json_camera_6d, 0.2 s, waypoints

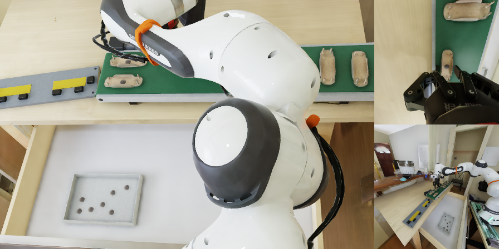R -34 -170 1030, 17 49 85, -10 87 -48, 48. Camera 848, -17 -49 -85
{"arm": {"position": [-0.034, -0.170, 1.030], "rotation": [0.980, 0.006, -0.200, -0.104, 0.871, -0.481], "gripper": 0.048}}

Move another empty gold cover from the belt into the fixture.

{"arm": {"position": [-0.014, -0.189, 0.978], "rotation": [0.877, 0.318, -0.360, -0.449, 0.808, -0.381], "gripper": 0.047}}
